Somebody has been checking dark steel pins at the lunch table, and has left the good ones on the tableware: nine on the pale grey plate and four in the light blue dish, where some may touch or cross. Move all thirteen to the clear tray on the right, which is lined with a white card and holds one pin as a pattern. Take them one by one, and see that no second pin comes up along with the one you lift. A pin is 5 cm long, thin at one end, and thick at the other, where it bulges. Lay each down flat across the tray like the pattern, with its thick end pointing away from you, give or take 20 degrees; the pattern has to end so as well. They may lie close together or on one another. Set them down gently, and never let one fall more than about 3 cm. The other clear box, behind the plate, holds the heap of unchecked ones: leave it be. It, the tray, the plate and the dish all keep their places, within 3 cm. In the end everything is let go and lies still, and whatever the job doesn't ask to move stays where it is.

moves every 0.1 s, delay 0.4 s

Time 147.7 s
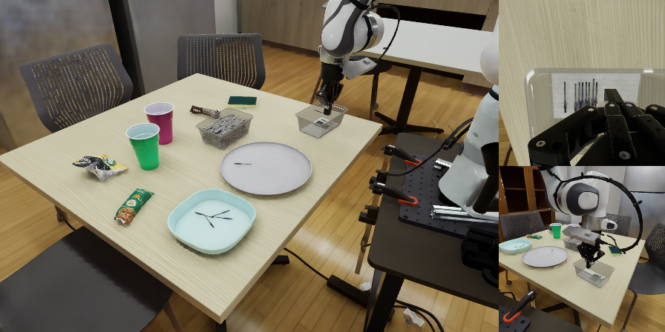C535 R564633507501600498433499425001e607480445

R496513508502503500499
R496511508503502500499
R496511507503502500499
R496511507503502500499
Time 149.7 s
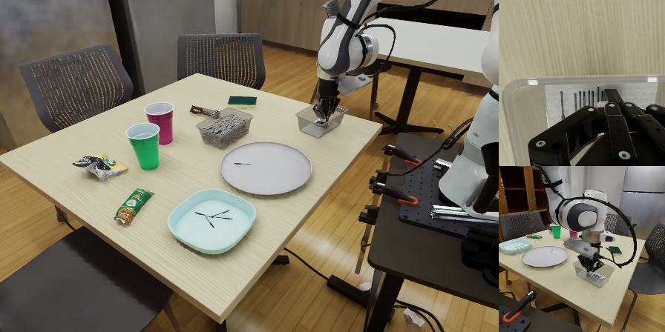C535 R563643508500600499431500428001e602487452

R501499500500499500514
R501499500500499500509
R501499500500500500507
hold
hold
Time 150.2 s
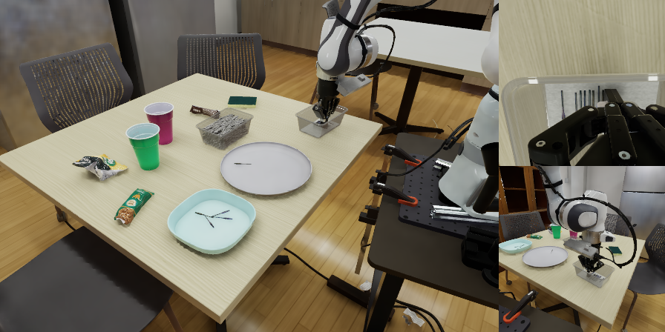C535 R563644508500600500431500428003e602487452

hold
hold
hold
hold
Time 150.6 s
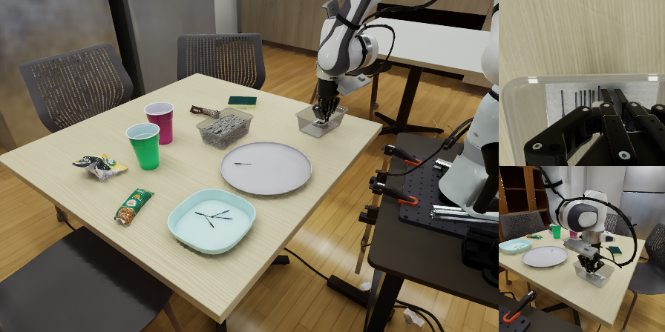C535 R563644509500600500431500427010e602487452

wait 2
R500486499
R499472499
R499458498500497500500
R501449495499495500500
R497446488499492499500
R492448481498490499500
R483461472498488499506
R475473465498487500506
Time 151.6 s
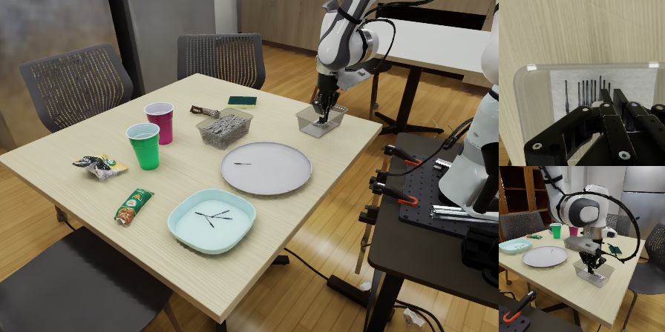C535 R562638511500600501431501427010e604484449

R469488461498487500505
R466498460498487499500
R466503461498487499500
R466505463498488499500
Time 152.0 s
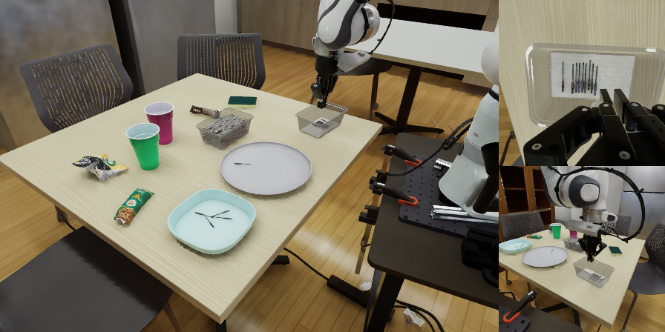C535 R557623508500600502438501422016e608478441

R465507465498488499500
R464509466499489498500
R462510467499489498500
R459511469499489499500
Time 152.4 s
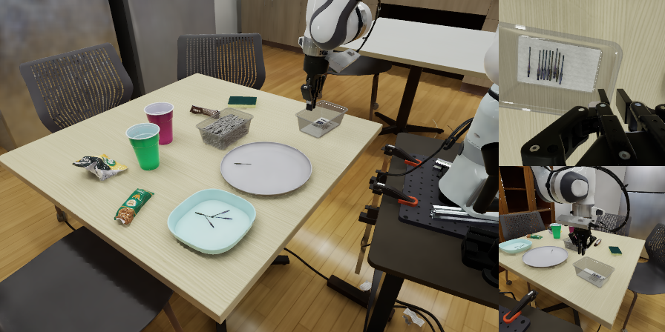C535 R547622499499600501447501415016e606477438

R458511470498489499500
R458511471498490499500
R458512471499490499500
R458512471499490499500
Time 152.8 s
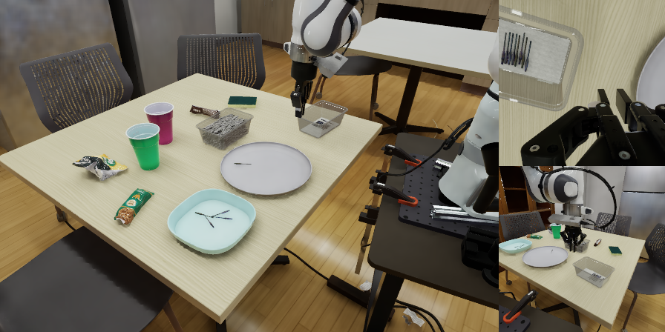C535 R536624487500600501459501409016e602478436

R458511470499489499500
R457511470498489498500
R457511470498489498500
R458512470498490498500
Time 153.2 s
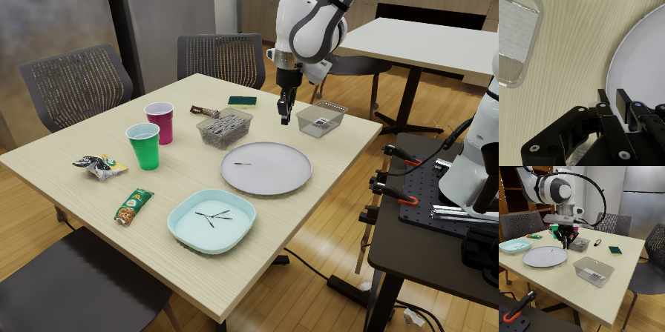C535 R524626479499600501468501405016e597480436

R458512470499490498500
R458513470499490498500
R460515471499490498500
R462517473499490498500
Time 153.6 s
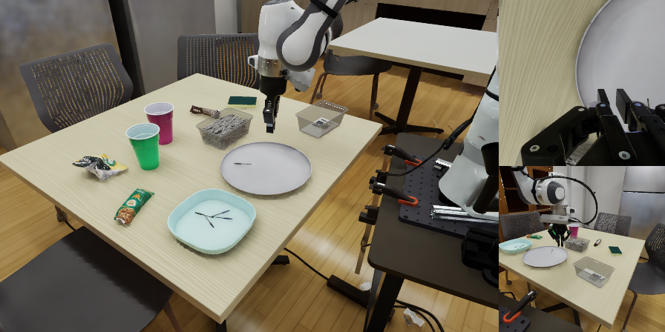C535 R512627470498600501479501402016e592483435

R473515481499493497500
R478519484499494497500
R481521487499494497500
R485519489499495498500
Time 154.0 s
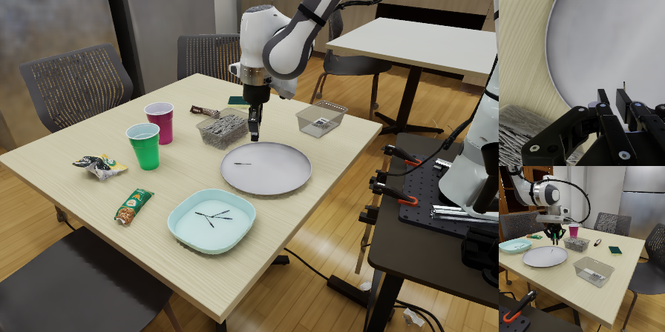C535 R501630462498600501489501401016e586487435

R488520490499496498500
R490519492499496498500
R491518493499497498500
R492515494499497499500
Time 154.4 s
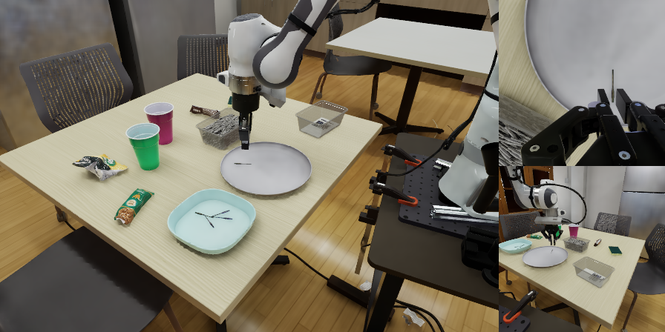C535 R495634458499600501495501400016e581491435

R493514495
R494513496
R495513496
R495512496
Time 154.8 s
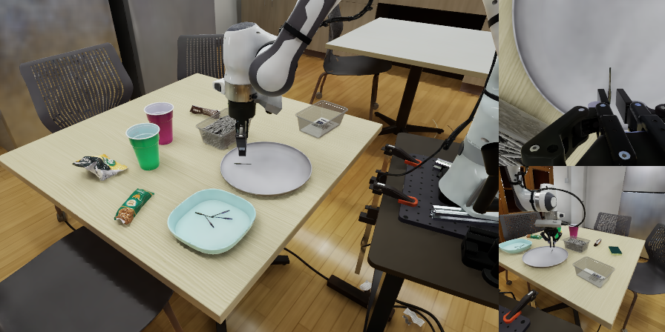C535 R494638457500600501497501400016e578494436

R495512497
R495513497
R495511497
R495509498
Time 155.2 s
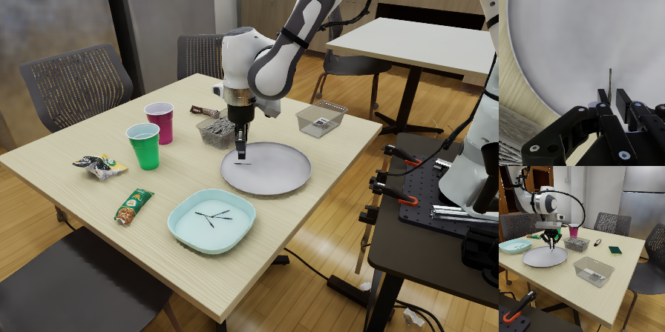C535 R494640456500600500498500400016e577495437

R495506498
R495505498
R495505498
R496505498
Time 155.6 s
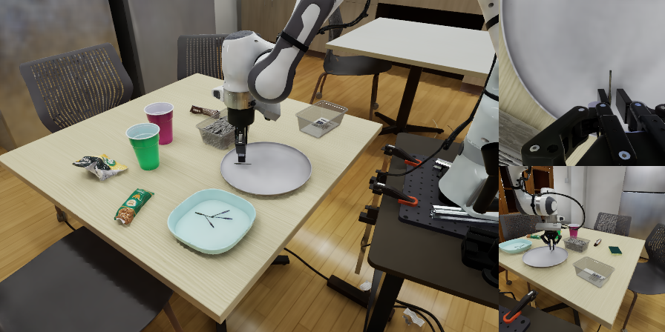C535 R494642456500600500498500400016e576497437

R496505498
R498504499
R499502500
hold
hold
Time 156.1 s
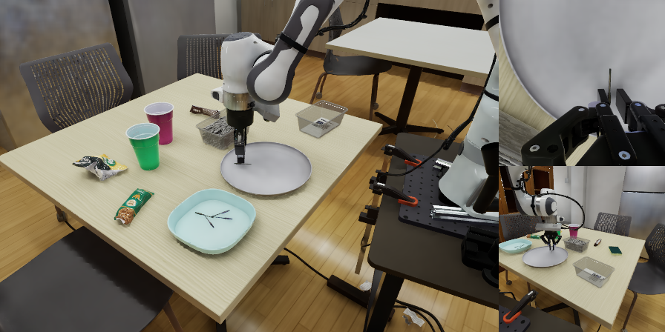C535 R493643456500600500498500400016e575497437

hold
hold
hold
hold
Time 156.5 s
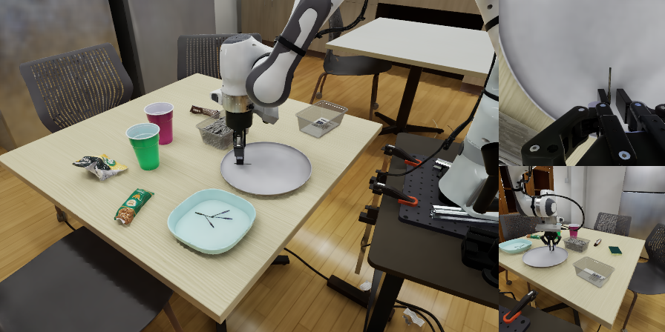C535 R492644456500600500499500400016e575498437

R500502499
R500505499
R500506499
R500506499
R500504500
R499503500
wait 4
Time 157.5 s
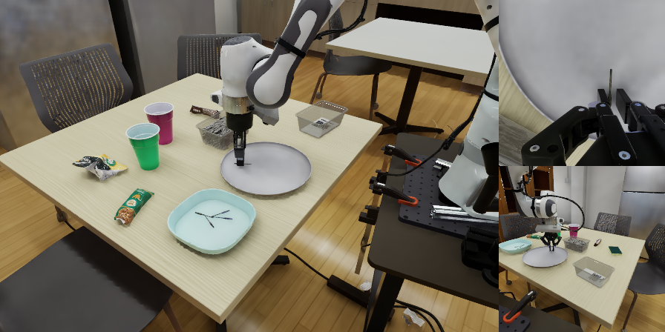C535 R493645456500600500499500400016e574499437

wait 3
R501500500
hold
hold
R501500500500500500484
R501500500500500500484
R501500500500500500487
hold
hold
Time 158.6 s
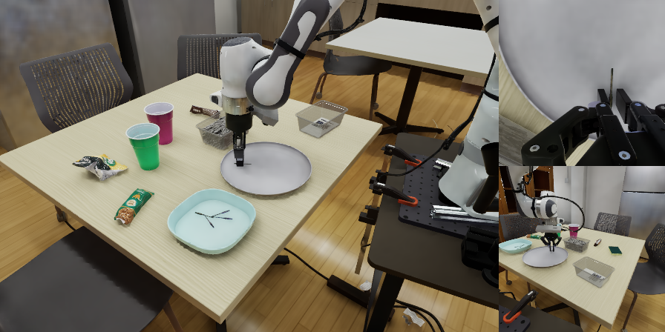C535 R492646456500600500499500400015e574499437

hold
hold
hold
hold
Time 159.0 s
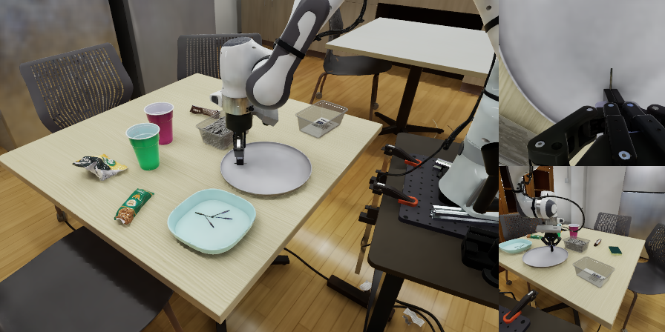C535 R492646456500600500499500400003e574499437

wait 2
R501494499
R501488499
R501480499
R501472499
R502467498
R505466496
R508473495
R509481494498501497497
R510488495498501497497
R509492495498500497497
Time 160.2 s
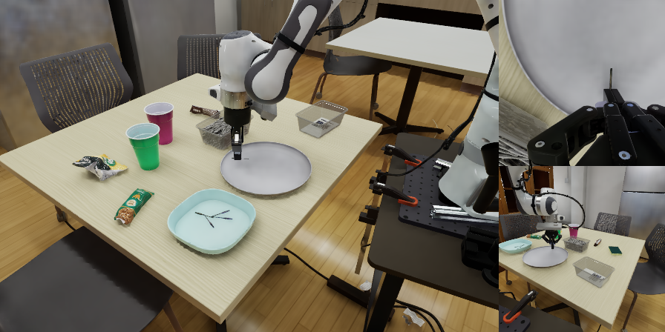C535 R490640457498600502499502400003e576497436

R509493495
R508493495
R507493496
R505494498
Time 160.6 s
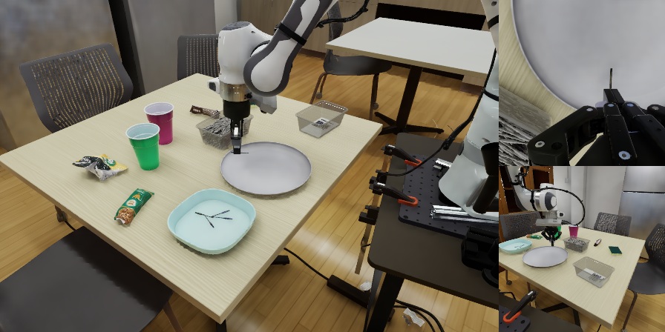C535 R490637457498600502499502400003e577494435

R503496499
hold
hold
hold
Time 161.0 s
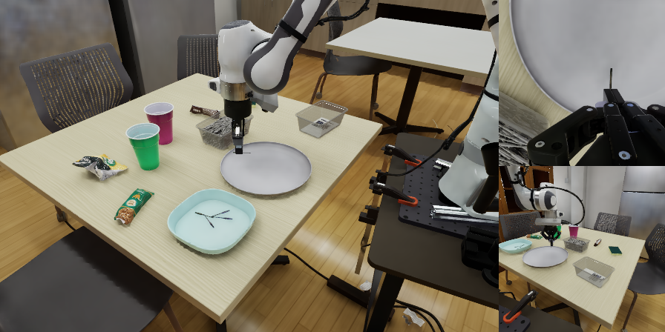C535 R492636456500600500499500400003e578494435

R499502500
R498501501
R498501501
R498501501
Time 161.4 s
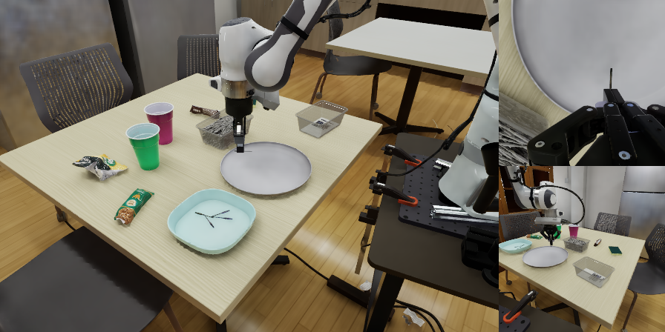C535 R493635455501600500499500400003e579493436

R498501501
R498501501
R498501501
R508499509500503501497
R518497518500506501497
R529494526500509501497
R536491531501510501497
R539489532501511501497
R539487530502511501497
R539487529502511502497
R539487528502511502497
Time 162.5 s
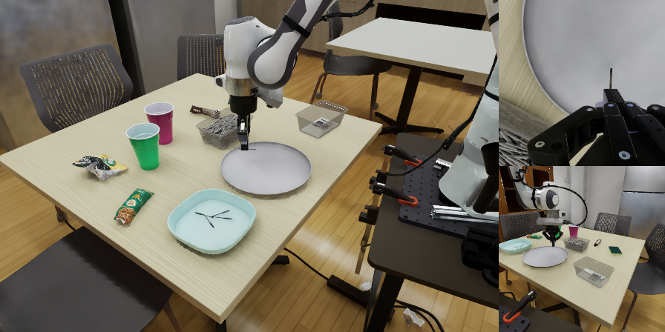C535 R497635460501600499493499400003e581492437

R539487528501511502497
R539488528501511502497
R539488529501511502497
R539488529502511501497
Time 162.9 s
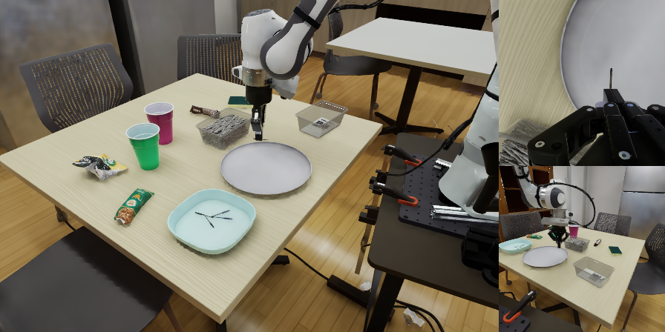C535 R509632472502600499481499402003e587487439

R538488529502510501497
R537488528502510501497
R537488528502511502497
R538488528502511502497
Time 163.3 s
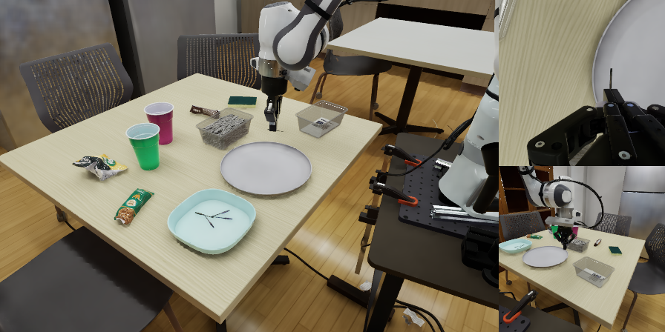C535 R520630481502600498469499405003e593484440

R538488529502511502497
R538488529502511501497
R537488529502511501497
R537489529502511501497
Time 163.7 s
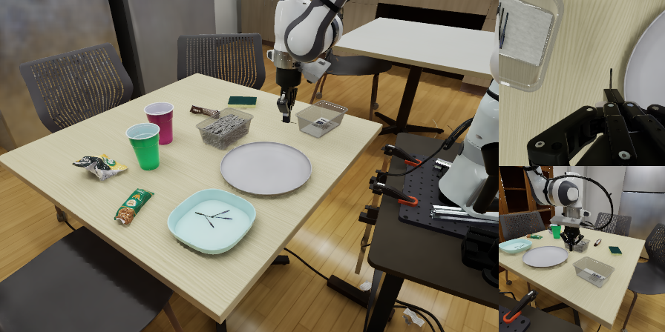C535 R531627490502600498459499409003e598481440

R537490528501510501497
R537491528501510501497
R536499527501511501497
R535507526501511500497
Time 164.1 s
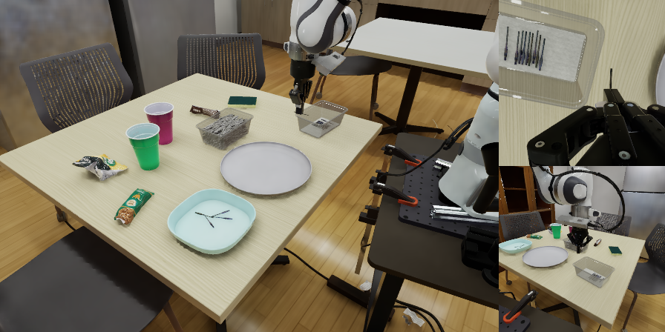C535 R542624500501600499449500414003e603480441

R527520519501510500497
R518531514501510500497
R507528508501507501497
R501531505501506501497
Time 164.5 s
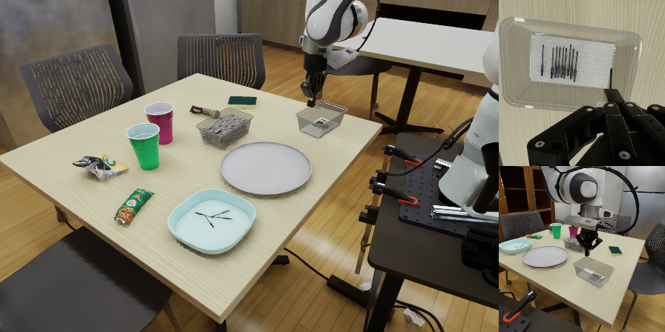C535 R553623509500600499439500421003e606479443

R498530505502505500497
R497524506502505500497
R497523507502504500497
R496520508502503500497
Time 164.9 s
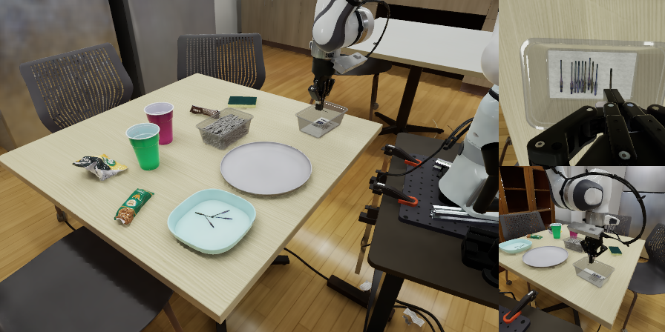C535 R558630511501600498434499425003e605481446

R496519508503503500497
R496515508503502500497
R496513508502502500497
R496512508
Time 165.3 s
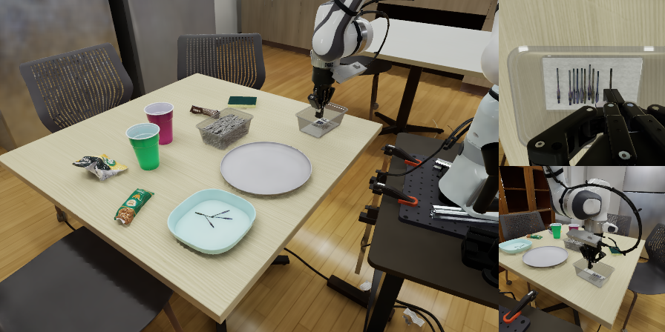C535 R558636510501600498433499426003e604484449

R496513508502502500497
R496512508503502500497
R496512508503502500497
R497512508503502500497
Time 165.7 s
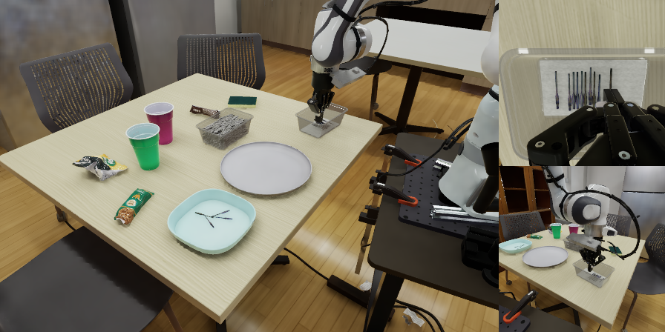C535 R558639510501600498432499426003e602486451

R496509508502502500497
R496507508
R496505508
R497504507
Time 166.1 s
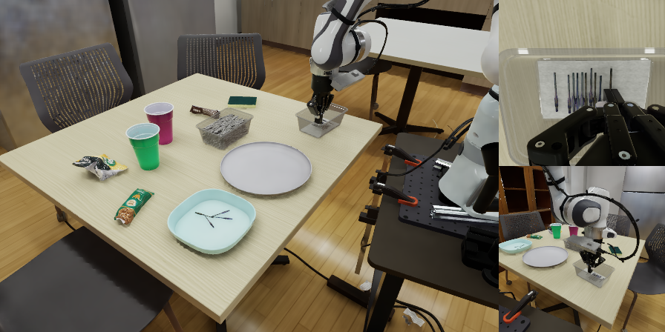C535 R558642510500600498432499426003e601488452

R497504507
R497504506
R498503504
R499502502
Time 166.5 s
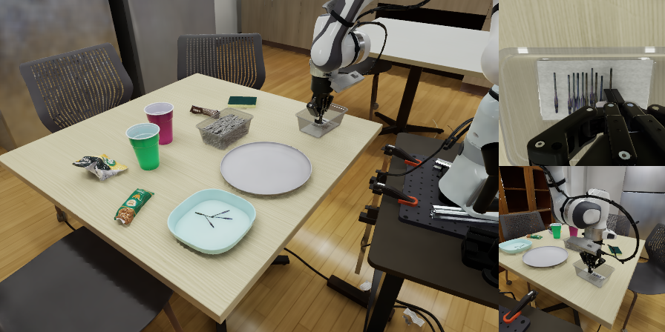C535 R558642511500600498432499426003e601488453

hold
hold
hold
hold
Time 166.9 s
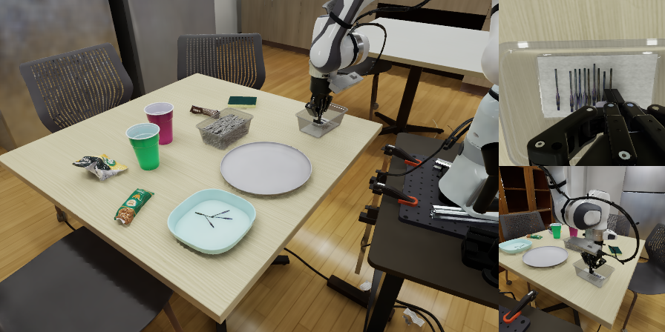C535 R557644512500600499431499428003e600489454

R501499500501499500514
R501499499501499500507
R501499499500499500506
R501500498
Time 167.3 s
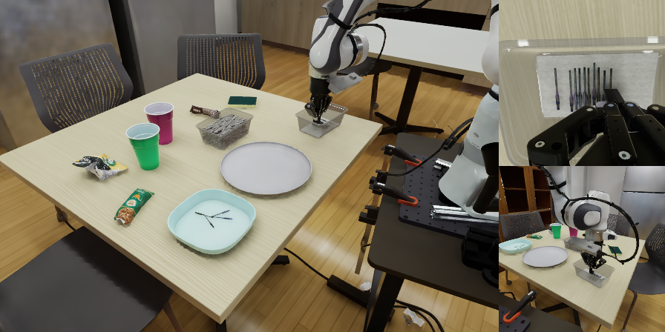C535 R557644512500600499431500428003e600490454

R501500498
R501500498
R501500498
R501500498
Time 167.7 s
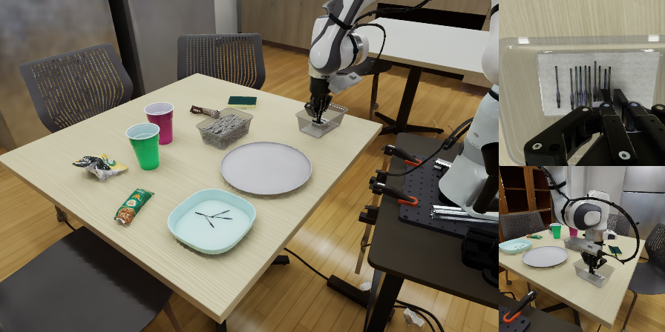C535 R557644513500600500431500427010e600490454

R501500498
R501499498
hold
R500486499
R500472499
R500459499
R501449497
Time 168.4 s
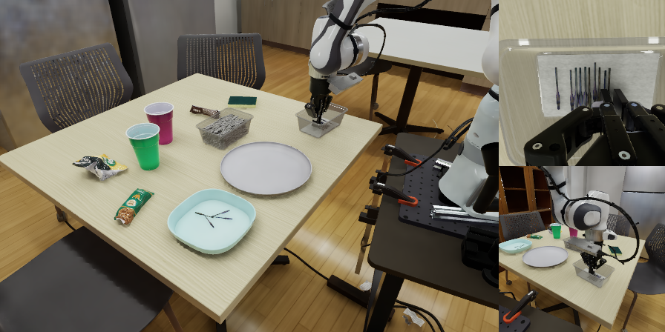C535 R557644512500600500431500427010e600489453

R499445491
R496446484
R490454474499500500506
R484463466499501499506
R479475459499501499505
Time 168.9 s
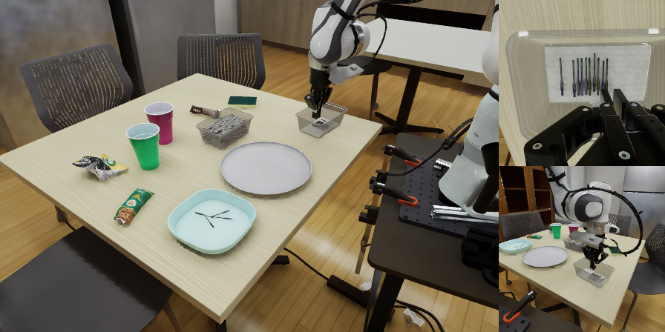C535 R556635514500600501431500427010e602485449

R476484456
R475490456
R475492457
R475493458
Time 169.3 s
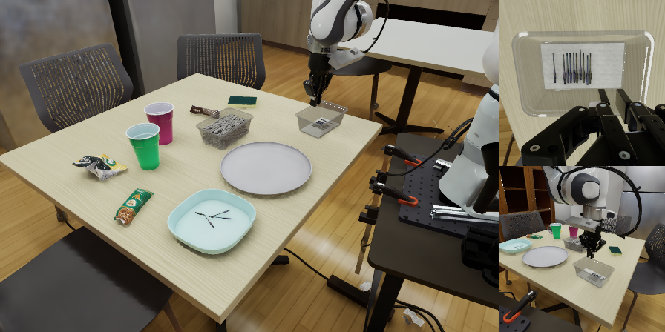C535 R553623509500600501432500427016e606478441

R475493459
R475492459
R475492460
R475492460
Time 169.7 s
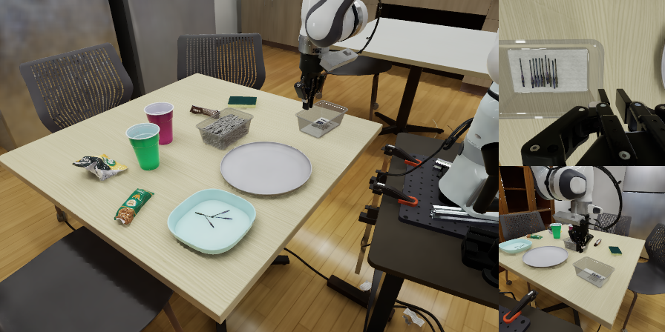C535 R544620496500600500432500427016e606476436

R475493460
R475493460
R475493461
R475493461
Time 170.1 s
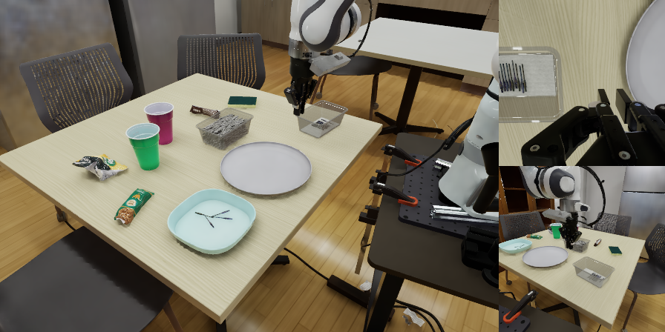C535 R535619483500600500432500427016e604475432

R475493461
R474493461
R474493462
R472492462
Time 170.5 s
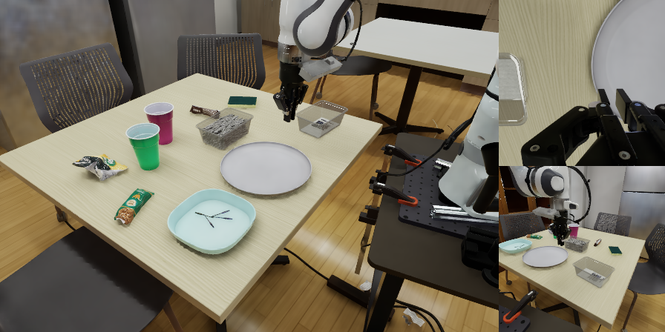C535 R528619473500600500432500427016e602475429

R471492463
R470493463
R470494464
R469496464
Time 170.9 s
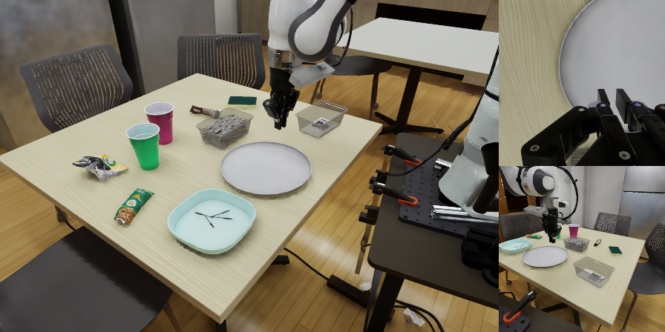C535 R519618459499600500432500427016e600475425

R468498464
R467499463
R466500463
R466500463
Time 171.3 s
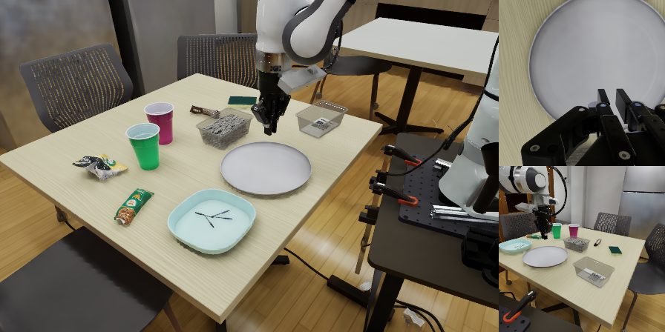C535 R513616449499600501432500427016e599475423

R466500463
R466500463
R466500463
R466500462
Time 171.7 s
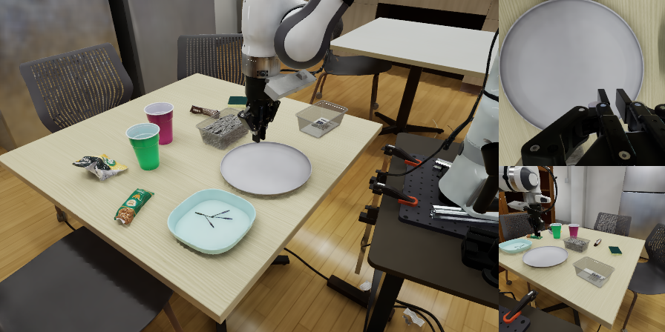C535 R503615436499600501432500427016e595476420

R466501462
R465501462
R465501462
R466501463
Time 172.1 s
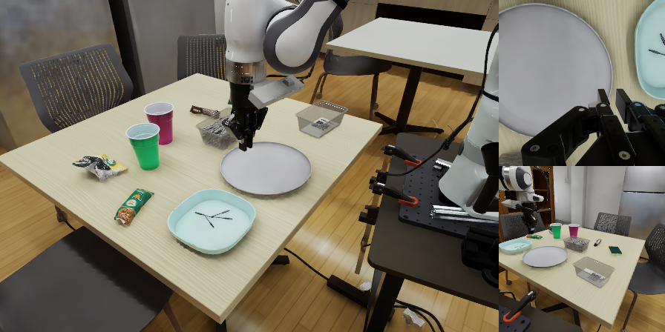C535 R496614426499600501432499427016e591478418

R468501465
R474501474
R478502478
R480502482
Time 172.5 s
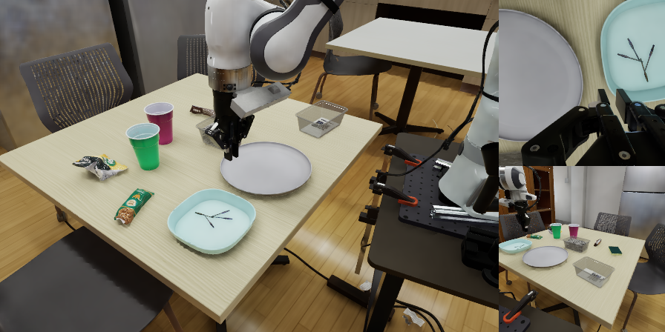C535 R487613413499600500432499427016e586481416

R482501483
R485501485
R487501486
R488501488
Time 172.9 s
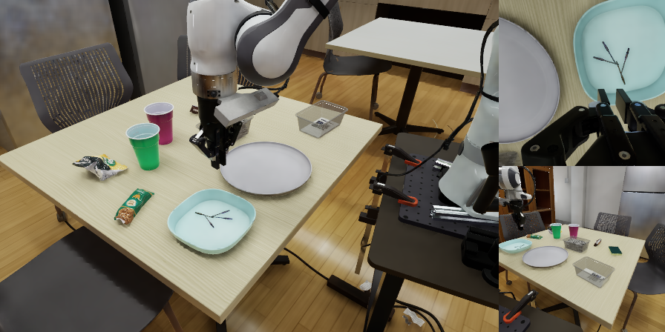C535 R482613407499600500432499427016e582483414

R489501489
R489501489
R489501489
R490501489
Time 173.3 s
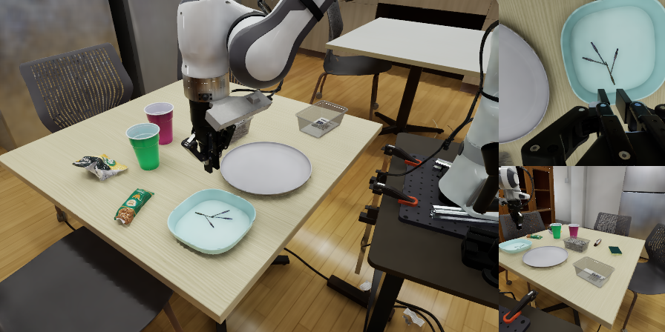C535 R478613403499600500432499427016e580485413

R492502491
R494502494
R496502496
R496501496
